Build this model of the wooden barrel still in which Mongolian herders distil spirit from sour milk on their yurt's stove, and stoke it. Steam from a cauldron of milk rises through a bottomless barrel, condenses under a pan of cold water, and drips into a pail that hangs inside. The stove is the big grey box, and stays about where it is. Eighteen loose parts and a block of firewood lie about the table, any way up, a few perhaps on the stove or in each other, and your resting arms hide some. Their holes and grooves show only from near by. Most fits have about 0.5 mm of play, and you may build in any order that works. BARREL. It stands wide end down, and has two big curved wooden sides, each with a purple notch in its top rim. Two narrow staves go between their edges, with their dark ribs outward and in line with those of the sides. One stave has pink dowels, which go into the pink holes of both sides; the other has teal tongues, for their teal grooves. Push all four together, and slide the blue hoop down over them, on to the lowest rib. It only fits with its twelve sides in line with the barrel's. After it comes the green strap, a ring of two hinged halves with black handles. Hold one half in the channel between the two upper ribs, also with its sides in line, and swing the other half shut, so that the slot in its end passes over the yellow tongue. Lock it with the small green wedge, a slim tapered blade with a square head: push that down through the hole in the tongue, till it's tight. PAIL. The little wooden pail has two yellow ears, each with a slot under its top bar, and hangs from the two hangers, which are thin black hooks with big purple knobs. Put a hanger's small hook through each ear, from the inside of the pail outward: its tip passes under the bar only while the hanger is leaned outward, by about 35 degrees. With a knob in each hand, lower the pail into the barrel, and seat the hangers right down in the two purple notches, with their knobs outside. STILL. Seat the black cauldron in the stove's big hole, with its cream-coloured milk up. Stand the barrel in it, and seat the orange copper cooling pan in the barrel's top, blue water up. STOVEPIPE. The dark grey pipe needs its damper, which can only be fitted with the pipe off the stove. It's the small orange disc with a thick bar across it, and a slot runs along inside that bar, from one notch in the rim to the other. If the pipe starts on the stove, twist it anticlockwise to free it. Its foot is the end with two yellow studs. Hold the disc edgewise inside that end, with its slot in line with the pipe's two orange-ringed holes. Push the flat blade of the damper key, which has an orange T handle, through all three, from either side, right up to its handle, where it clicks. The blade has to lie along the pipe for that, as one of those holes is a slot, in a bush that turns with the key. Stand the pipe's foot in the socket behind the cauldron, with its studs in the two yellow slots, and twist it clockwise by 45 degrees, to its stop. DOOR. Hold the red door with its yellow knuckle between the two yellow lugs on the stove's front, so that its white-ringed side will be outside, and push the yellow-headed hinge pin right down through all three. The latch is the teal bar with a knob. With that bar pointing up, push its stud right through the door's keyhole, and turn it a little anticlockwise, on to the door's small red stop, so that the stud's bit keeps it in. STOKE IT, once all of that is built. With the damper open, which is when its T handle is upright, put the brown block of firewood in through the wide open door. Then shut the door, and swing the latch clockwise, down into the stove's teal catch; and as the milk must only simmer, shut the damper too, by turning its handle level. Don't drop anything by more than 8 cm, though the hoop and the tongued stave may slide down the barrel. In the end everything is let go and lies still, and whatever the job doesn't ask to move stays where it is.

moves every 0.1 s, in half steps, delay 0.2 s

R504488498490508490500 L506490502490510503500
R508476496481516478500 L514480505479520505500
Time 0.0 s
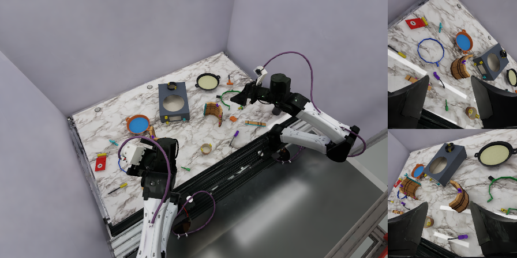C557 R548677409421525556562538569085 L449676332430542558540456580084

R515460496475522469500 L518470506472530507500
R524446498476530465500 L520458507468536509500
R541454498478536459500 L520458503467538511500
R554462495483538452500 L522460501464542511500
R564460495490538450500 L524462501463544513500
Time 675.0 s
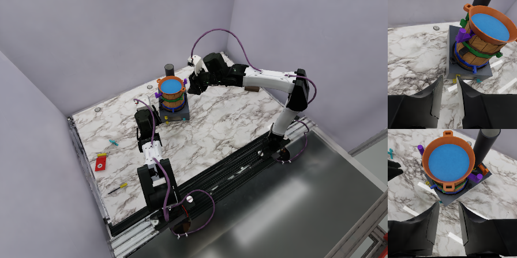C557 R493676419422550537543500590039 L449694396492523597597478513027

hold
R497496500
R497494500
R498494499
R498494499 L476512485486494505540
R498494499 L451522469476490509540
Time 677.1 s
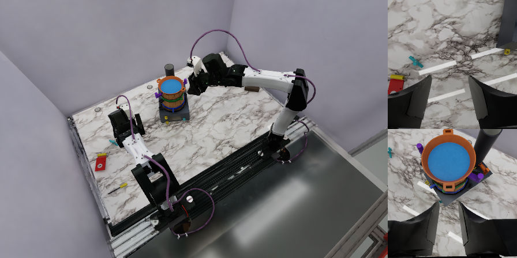C557 R492677419422550537543500590039 L422706377474564573595502532074

L441530456462504497500
L437532451461504496500
L438534449459506492500
L443530453463506493500
L438534449463508490500
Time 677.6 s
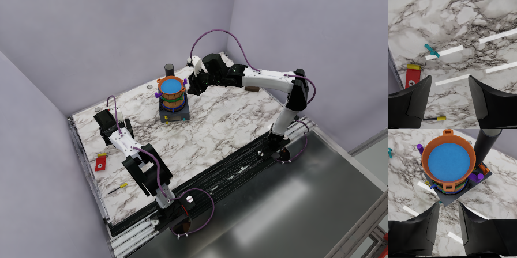C557 R492676419422550537543500590039 L409711369473577557594509532074

L441536442461508486500
L444532448462510487500
L442534444462510484500
L448534442463512480500
L452532444465510479500
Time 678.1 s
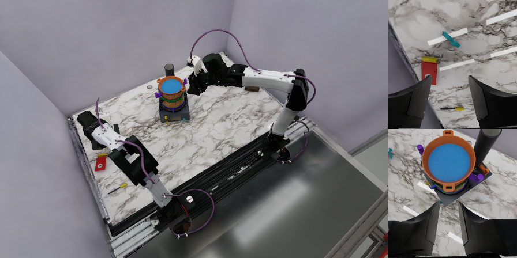C557 R492676419422550537543500590039 L395716361478589539595511528074

L470526453473508483500
L482524457476508482500
L487518463480510483500
L480516470482508484500
L481520468484506485500
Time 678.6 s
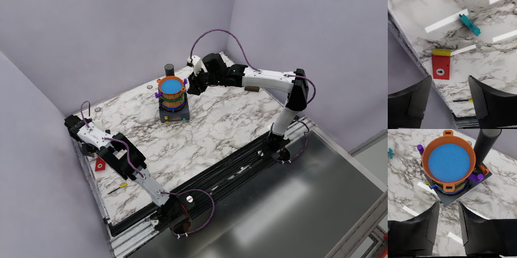C557 R492676419422550537543500590039 L386720354487596526597507523074

L488520469485506484500
L493516472486506485500
L493512475488504486500
L495512476488504486500
L495514476488504486500
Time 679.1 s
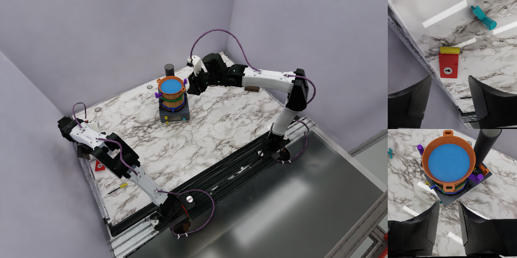C557 R492676419422550537543500590039 L381722351491597521598505520074

L495514479490504487500
L502514481491502488500
L505510484493502490500
L507508488493502492500
L506508489495500494500
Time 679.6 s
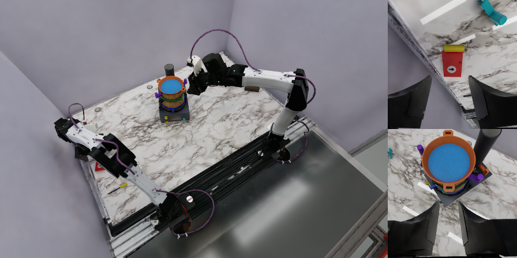C557 R492676419422550537543500590039 L379723349494598518598503519074

L506508489495500494500
L504508491496500492500
L504508491496500492500
L503506492496500495500
L504504495
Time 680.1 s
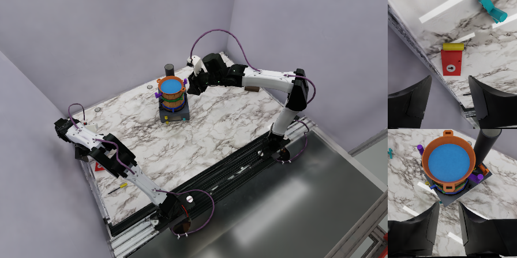C557 R492676419422550537543500590039 L379724348496599516598501518074

hold
hold
hold
hold
hold
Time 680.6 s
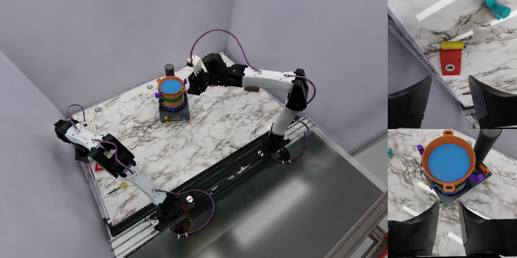C557 R492676419422550537543500590039 L380724347498599514598499518074

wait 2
L499508504
L500520507
L501530508502502501500
L503540510
L506540505
L506536505
L504536505
L506536505
L506540505
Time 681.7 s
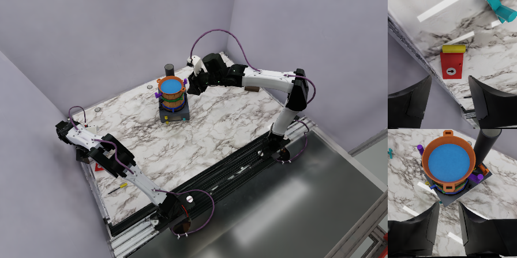C557 R492676419422550537543500590039 L379727348497599515598500518074

L509542504
L509540504
L509540504
L511540506
L511534506
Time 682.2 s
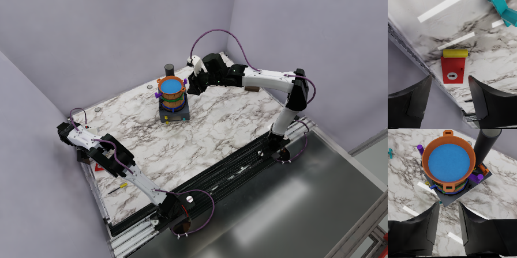C557 R492676419422550537543500590039 L378730348496599515598501518074

L512530504
L511524506
L512522504
L512522504
L512520504
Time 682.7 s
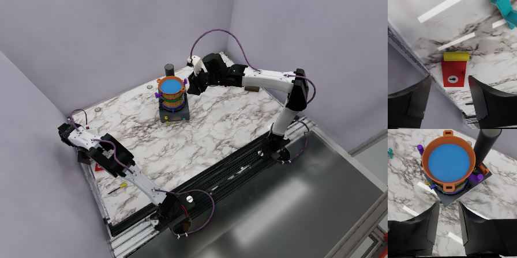C557 R492676419422550537543500590039 L378732348496599516598501518074

L509514502
L504506501
hold
hold
L498496499
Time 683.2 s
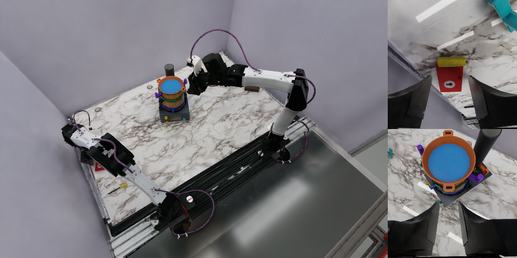C557 R492676419422550537543500590039 L380736349498599515599499517074

L498496499
L498496499
L500496500
L500496500
L498496499
L498496499
L498496499
L499496502
L499496502502500501462
L499496502502500501462
L497496500502500501473
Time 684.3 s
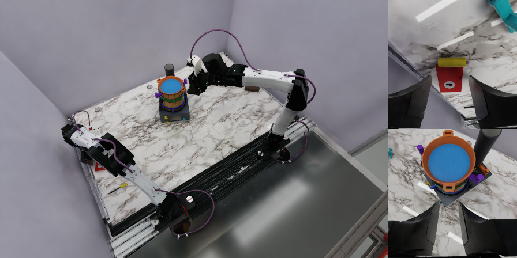C557 R492676419422550537543500590039 L380736349498599515598499518068

L499496502502500501489
L500496500502500501489
L500496503502500501489
hold
hold
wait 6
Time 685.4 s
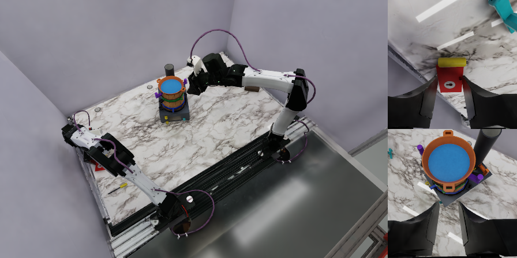C557 R492676419422550537543500590039 L380736349498599515598500518048

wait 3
R530500510498506496500 L506476502
R557502520496512492500 L514454505503500500490
R581502525496516489500 L517434508504500501490
R601504528494518485500 L540430520508498503490
R610510527492520484500 L562436531512496504490
R612524523490520480500 L580446540513494502490
R585534513490514480500 L562468534512496501490
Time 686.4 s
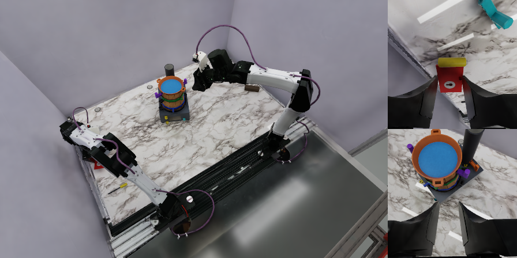C557 R498674423424550541547500588039 L381730349496599517598501519048

R584540510488514479500 L553476537513494502490
R586538512485514479500 L553482537515492504490
R602536516485516479500 L566478539516490502490
R586530512488514483500 L550476537513494502490
R544540501494514491494 L548468546518494503490
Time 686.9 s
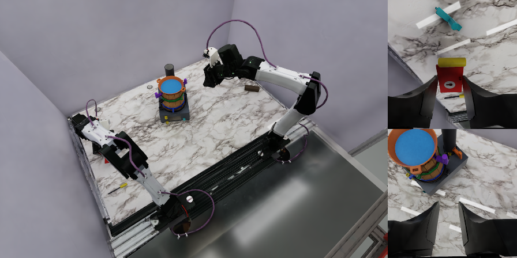C557 R514673429433557548557499582039 L397721354495597523598500522048

R502554494500514500494 L551472543519492502490
R478568499504518505495 L567476540518492499490
R478548503506518509500 L553480537514494501490
R474530511510522517500 L552474544517494500490
R472528514512526521500 L552476544518494499490
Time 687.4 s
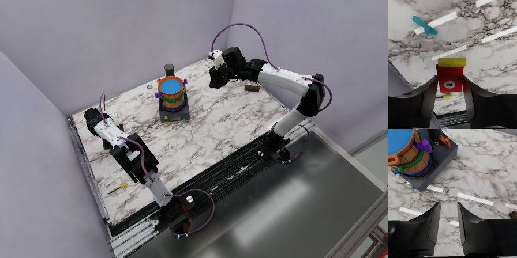C557 R520680431438559552564498577034 L409716360493595531597499525048

R470538510512528524500 L567476544518492496490
R478532506508524519500 L553478539515496496490
R482526507508526523500 L553474542518494496490
R484524508508528526500 L553476542519494494490
R484536501508528526500 L567474544519494494490
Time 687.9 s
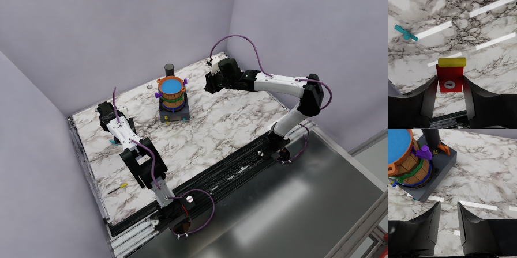C557 R515684432439549562571500571034 L422710366493592540596496526048

R488530499506522522500 L552478541516496495490
R493526500507524525500 L554474545518496493490
R498524499505526526500 L554476545519494492490
R502532491506526529500 L567474547518494489490
R502526491503522522500 L555478541516496492490
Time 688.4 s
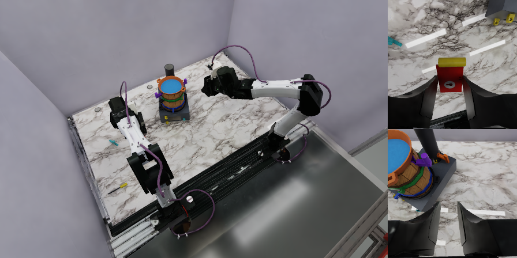C557 R512688432440538570578506563034 L433705371495588548596490528048

R507522490503522527500 L555474543519496492490
R512520491501522528500 L554474545517496490490
R519528484502524531500 L567472550518496489490
R518524486501520526500 L554476545517498490490
R518514483501520528500 L555472546518498489490
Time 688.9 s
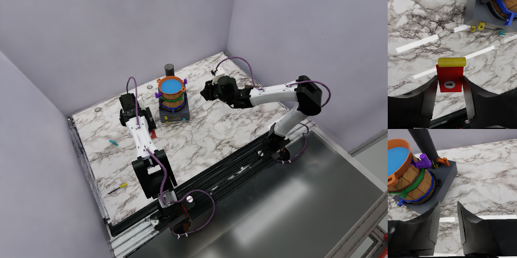C557 R511692430442528577582516555034 L446700376500584555594482528048

R519510482501520533500 L555472546518496489490
R523518475499520534500 L568468553518496486490
R523516479500518527500 L555474546516498489490
R522510477500516530500 L554472548517498488490
R523508472501516533500 L552466551518496486490
